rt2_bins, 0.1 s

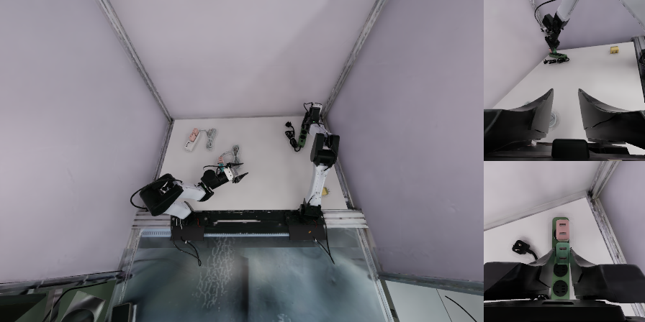R 610 -428 76, 79 -27 -55, -33 -94 -1, 26. L 224 9 169, 44 -90 7, -84 -44 -31, 47. Camera -190 -9 958, 50 3 -86, 0 -100 -4

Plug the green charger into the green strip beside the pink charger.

0 129 128 130 127 125 128 220 128 128 128 128 128 128 106
